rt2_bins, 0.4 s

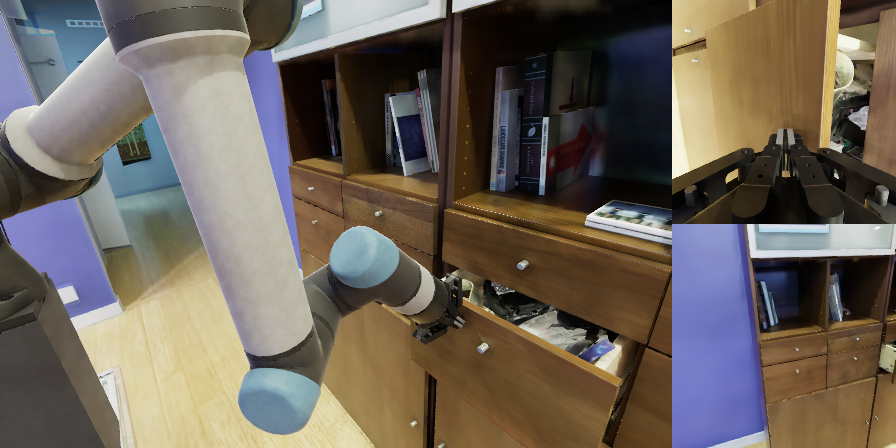R 621 -289 195, 70 0 -71, 71 0 70, 1. Camera 201 -578 587, 51 78 -37, 82 -57 -9

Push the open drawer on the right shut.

0 147 128 128 128 128 128 255
